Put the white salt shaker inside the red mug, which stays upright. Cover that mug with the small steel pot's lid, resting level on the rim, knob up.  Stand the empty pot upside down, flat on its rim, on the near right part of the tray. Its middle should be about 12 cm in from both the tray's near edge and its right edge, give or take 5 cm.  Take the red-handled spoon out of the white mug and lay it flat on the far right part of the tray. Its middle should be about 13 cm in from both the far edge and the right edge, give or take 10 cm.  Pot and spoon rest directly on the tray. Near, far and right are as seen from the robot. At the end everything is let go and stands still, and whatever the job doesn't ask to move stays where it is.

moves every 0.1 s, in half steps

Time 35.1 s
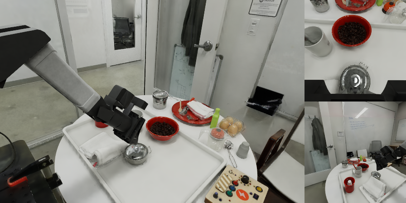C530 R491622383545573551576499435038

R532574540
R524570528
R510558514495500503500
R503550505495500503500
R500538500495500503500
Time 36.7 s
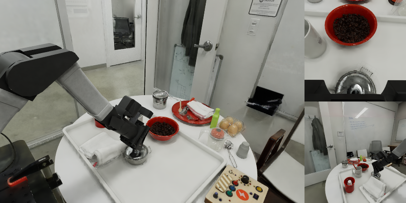C530 R494634387543576549576499435038

hold
hold
R500500500500500500462
R500500500500500500462
R500500500500500500475
R500500500500500500486
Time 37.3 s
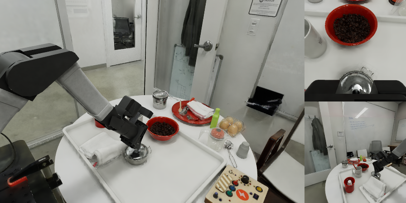C530 R494634387543576549576499435014

R500500500500500500486
R500500500500500500486
R511500494500488500490
R524500490500474500490
R533500485500462500490
R542502479500458502490
R539504472498456502490
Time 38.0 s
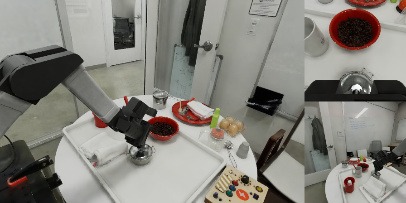C530 R500633387536574557585498448014

R531508473495452503490
R520512475495450505490
R517514474495448505490
R515514472495450507490
R516514468495450507490
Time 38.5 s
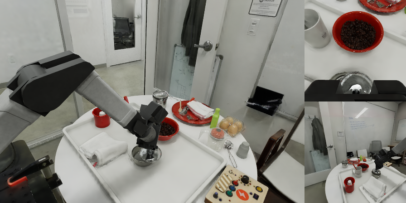C530 R508633385520574565596497474014

R503514472495464507490
R488516476494476509490
R477516482496486510490
R480514486496492510490
R484514487496496510490
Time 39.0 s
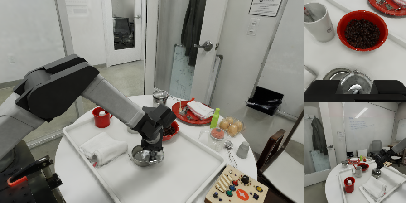C530 R510633383512574566599497486014

R486514487496498510490
R488514490497500508490
R490514490497500506490
R491514490497502506490
R491514490497502506490
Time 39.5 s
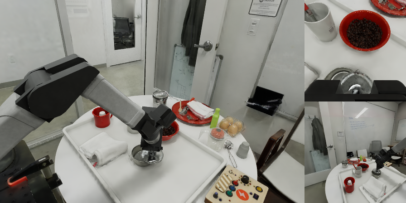C530 R509633383510574567599498487014

R491512490497502506490
R491512490495502505490
R493512491495502503490
R493512491
R493512491
R493512491
R493512491
R493512491
R493512491
R497496495498502500490
R500482498500500498490
R502460500503500496490
R504440503505500493490
R499412508508502489490
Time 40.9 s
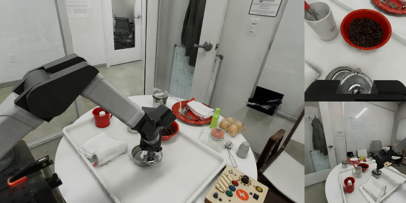C530 R507633382509575566599500487014

R499382518511502484490
R473372554513502482490
R454362590518502479490
R426364625520502477490
R411372639522502477490
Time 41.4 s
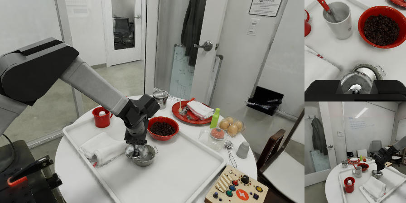C530 R490627385506580559599503487014

R415380640524506480490
R422384635526512480490
R427388634526514480490
R425388633527516482490
R416392638529514485490
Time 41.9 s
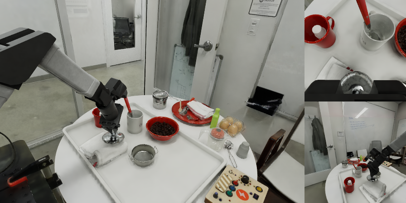C530 R465626401507584554599501486014

R412392645533514485490
R413394652533514487490
R410406649532514491490
R423424629527514494490
R434444604523512498490
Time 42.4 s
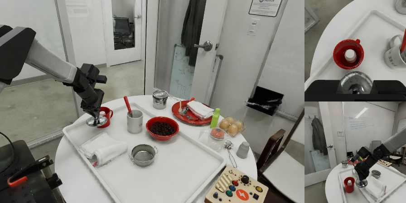C530 R443620420511581557599498483014

R468450572521512497490
R495444556523510498490
R512434551525508496490
R512434551525504496490
R511432553525502496490
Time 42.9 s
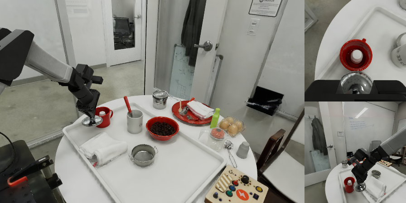C530 R439622422513582555598498479014

R511432553525502496490
R510436550525500496490
R507444542521500495490
R505456529517500497490
R503462521513500498490
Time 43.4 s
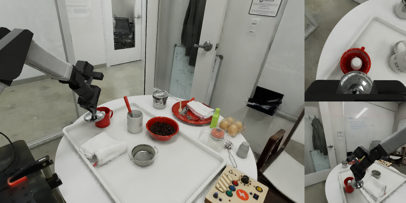C530 R440618426515578560598499478014

R501466516511498498490
R502472513508498499490
R501484506
hold
R499508496
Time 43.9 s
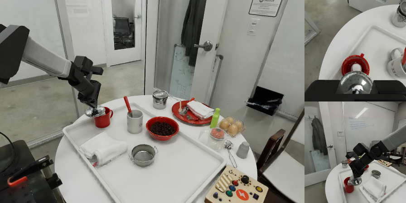C530 R440613429516575565598499478014

R499510494
R499510494
R499510494
R499508494
R497510493
R497508493
R497508493
R497508493
R499508494
R499508494
R503512517
R509514540
R514518563
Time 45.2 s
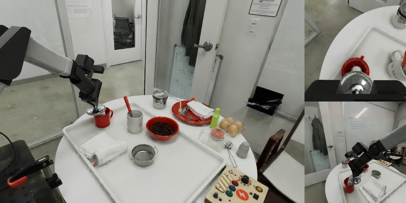C530 R441611433515574565598499478014

R515530569
R512546551492500501490
R508556536487500502490
R502562513487500502490
R500564500487500502490
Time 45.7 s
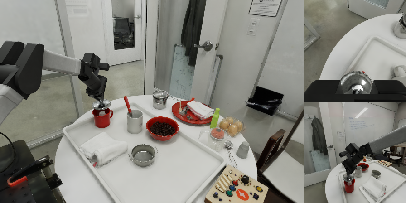C530 R444614444515573566598499478014

R498564489490500500490
R499562494492500501490
R498550498
R500542498
R500536500
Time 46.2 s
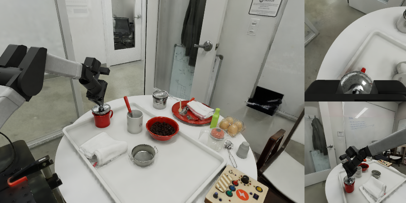C530 R444618443515575564598499478014

R500530502
R500530500
R500530500
R500526502
R499516504
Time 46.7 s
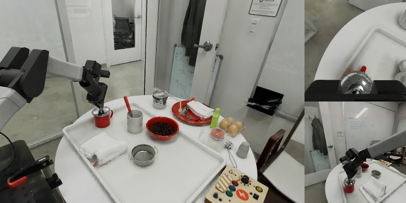C530 R443622443515577563598499478014

R501502506
R499498504
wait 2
R500500502502500500518
R500500502500500500518
R498500500500500500518
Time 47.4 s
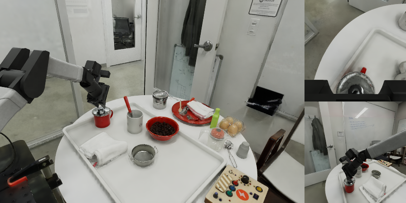C530 R444622444515576564598499478033

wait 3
R501480506504500499500
R504458515509500497500
R517442509511504498500
R528426501513506498500
R555420465508514499500
R583416429504524503500
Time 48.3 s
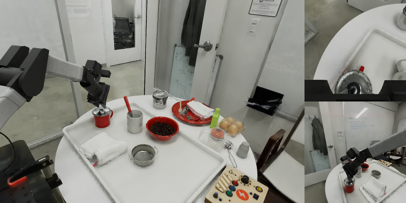C530 R446620440516576562597499476033

R606418404501530504500
R615422398501534504500
R610438393499534504500
R599452393497532506500
R591464392495532505500
